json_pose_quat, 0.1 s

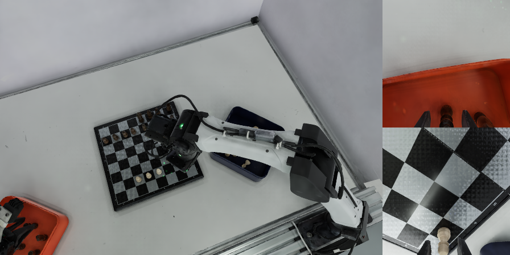R 320 -66 53, 4 3 -100, 57 -82 -1, 27. L 301 408 52, 35 -44 -83, -78 -63 -1, 32. Camera 127 -12 771, 36 -14 -92, -36 -93 0
{"right": {"position": [0.320, -0.066, 0.053], "rotation": [0.011, -0.954, -0.298, -0.024], "gripper": 0.027}, "left": {"position": [0.301, 0.408, 0.052], "rotation": [0.125, 0.861, -0.415, 0.266], "gripper": 0.032}}

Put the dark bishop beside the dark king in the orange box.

{"right": {"position": [0.317, -0.069, 0.066], "rotation": [0.005, -0.954, -0.298, -0.014]}, "left": {"position": [0.298, 0.407, 0.085], "rotation": [0.123, 0.863, -0.410, 0.266]}}
